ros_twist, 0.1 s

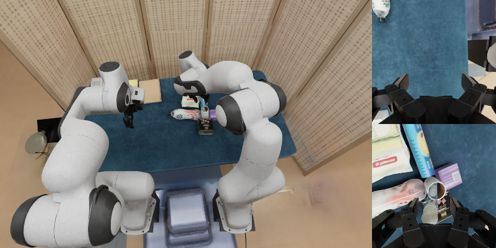R 531 -98 174, -9 -27 -96, -32 -90 29, 51. L 326 244 309, -1 -3 -100, -100 1 1, 85. Camera -196 -1 1126, 51 -1 -86, -2 -100 0

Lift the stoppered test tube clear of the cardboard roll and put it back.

right_twist: {linear: {x: 0.000, y: 0.000, z: 0.000}, angular: {x: 0.00, y: 0.00, z: 0.00}}
right_gripper: {position: 0.011}
left_twist: {linear: {x: 0.000, y: 0.000, z: 0.000}, angular: {x: 0.00, y: 0.00, z: 0.00}}
left_gripper: {position: 0.085}
